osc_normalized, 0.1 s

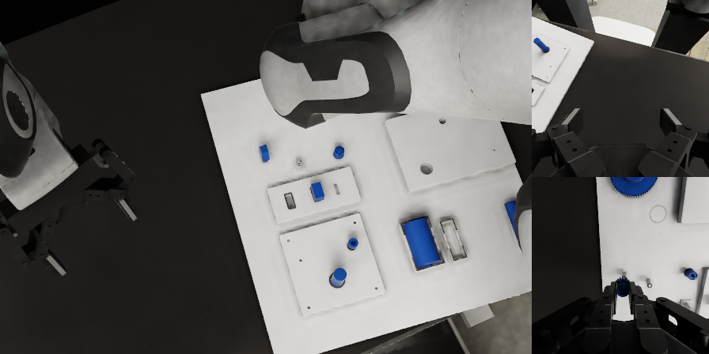R 545 -218 79, 8 6 -100, -98 16 -7, 14. L 421 119 189, -46 -12 -88, -26 97 0, 85. Camera 168 33 1017, 28 -13 -95, -42 -91 0

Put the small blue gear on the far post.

[0.003, 0.001, -0.012, -0.006, 0.009, 0.000, 1.00, 0.000, 0.000, 0.000, 0.000, 0.000, 0.000, -1.00]
